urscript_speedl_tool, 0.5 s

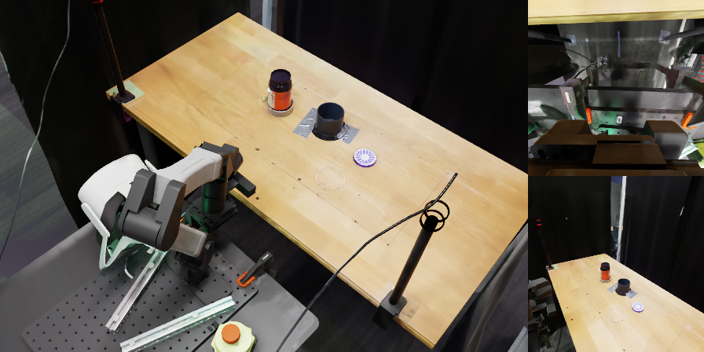R -159 1098 687, -11 99 -6, 72 4 -69, 31. Camera 1137, 0 78 62, 100 0 0

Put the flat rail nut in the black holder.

speedl(in_tool([-0.002, 0.002, 0.000, 0.00, -0.02, 0.02]), a=5)
rq_move(148)
